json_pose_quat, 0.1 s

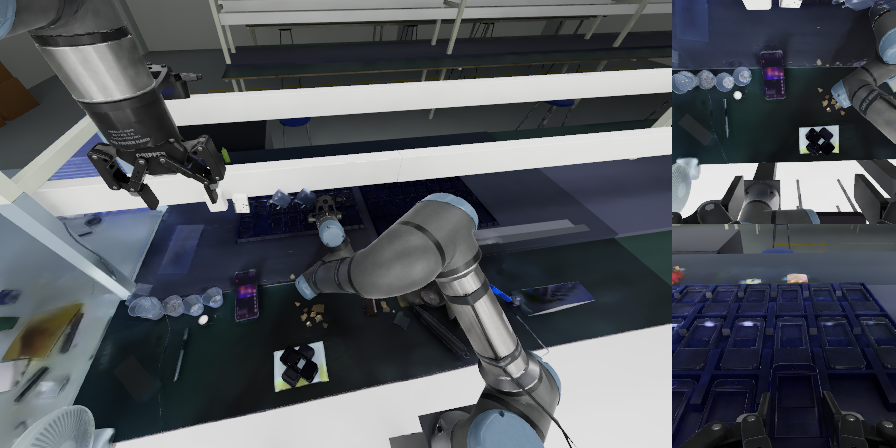R 795 -65 44, 85 0 -53, 0 -100 0, 46. L 377 190 518, -1 0 -100, -1 -100 0, 88. Camera 54 0 786, 67 -11 -74, -16 -99 0
{"right": {"position": [0.795, -0.065, 0.044], "rotation": [0.003, -0.875, 0.000, -0.483], "gripper": 0.046}, "left": {"position": [0.377, 0.190, 0.518], "rotation": [0.001, -1.000, 0.003, 0.003], "gripper": 0.088}}

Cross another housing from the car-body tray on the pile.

{"right": {"position": [0.753, -0.026, 0.045], "rotation": [0.037, -0.879, -0.071, -0.471], "gripper": 0.020}, "left": {"rotation": [0.000, -1.000, 0.002, 0.003]}}
